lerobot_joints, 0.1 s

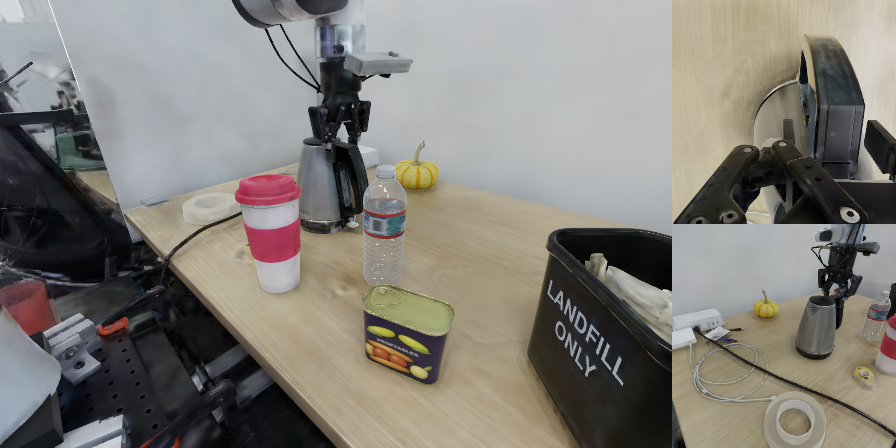R joints 7 14 -1 -121 2 134 -88, 569 63 166, -2 -1 -100, -100 -3 2, 58. Camera 133 -412 336, 59 68 -45, 74 -67 -3
{"j1.pos": 7.2, "j2.pos": 14.3, "j3.pos": -0.8, "j4.pos": -120.6, "j5.pos": 1.7, "j6.pos": 134.3, "j7.pos": -87.8, "grip.pos": 65}

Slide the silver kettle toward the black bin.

{"j1.pos": 7.2, "j2.pos": 14.2, "j3.pos": -0.7, "j4.pos": -122.4, "j5.pos": 2.0, "j6.pos": 137.3, "j7.pos": -87.9, "grip.pos": 61}
